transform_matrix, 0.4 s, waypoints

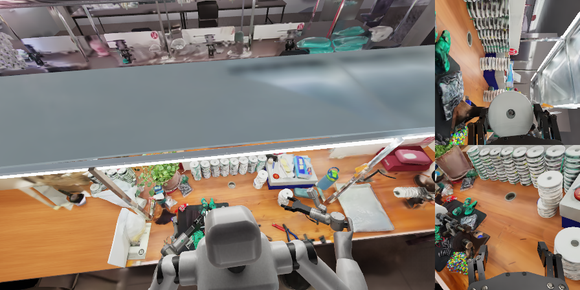R 294 -358 229, 63 67 -40, 60 -74 -30, 72. L 278 127 159, 68 -73 -6, 10 1 100, 67. Camera -80 50 1267, 63 -4 -77, -9 -100 -3
right matrix: 0.501 0.595 0.628 0.294 0.046 -0.743 0.667 -0.358 0.864 -0.305 -0.400 0.229; gripper: 0.072
left matrix: 0.727 0.097 0.680 0.278 0.682 0.006 -0.731 0.127 -0.075 0.995 -0.062 0.159; gripper: 0.067

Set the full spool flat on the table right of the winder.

right matrix: 0.502 0.623 0.600 0.299 0.017 -0.701 0.713 -0.348 0.865 -0.347 -0.363 0.237
left matrix: 0.725 0.097 0.682 0.279 0.685 0.004 -0.729 0.145 -0.073 0.995 -0.064 0.158; gripper: 0.055
